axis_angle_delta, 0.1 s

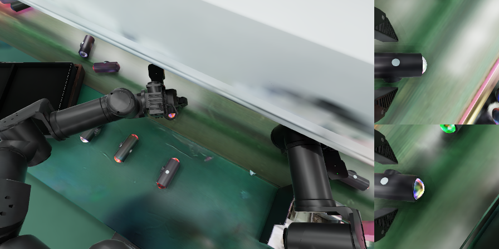R 585 -237 22, 18 -10 -98, -58 79 -19, 75. L 516 262 23, 35 11 -93, 55 -83 11, 76. Camera 178 -1 780, 36 20 -91, 49 -87 0

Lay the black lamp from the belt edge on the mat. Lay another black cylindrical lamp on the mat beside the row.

right position: 0.1 0.1 -0.2; rotation: 0.67 0.06 0.74 0.1; gripper: 7.6
left position: 0.2 0.0 -0.3; rotation: -0.09 -0.84 0.54 0.2; gripper: 7.6
